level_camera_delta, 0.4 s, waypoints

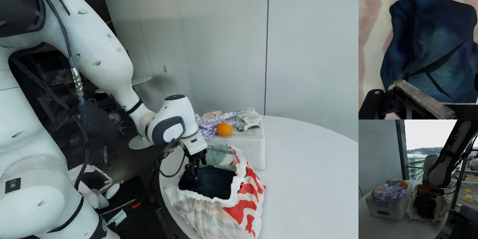R 1 459 467, 11 99 3, 47 -7 88, 88. Camera 557, -8 40 91, 98 20 0

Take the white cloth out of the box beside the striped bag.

R500350495500498500500
